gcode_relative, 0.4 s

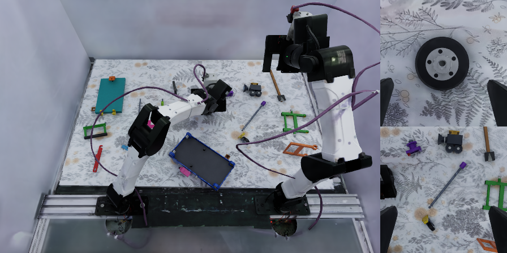R 351 -245 393, 80 -1 -60, -1 -100 0, 91. L 424 -34 64, 71 2 -70, 3 -100 0, 92. Camera -194 36 937, 50 1 -86, 0 -100 -1

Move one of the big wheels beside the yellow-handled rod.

T2 G91 G1 X4.2 Y0.2 Z-5.6
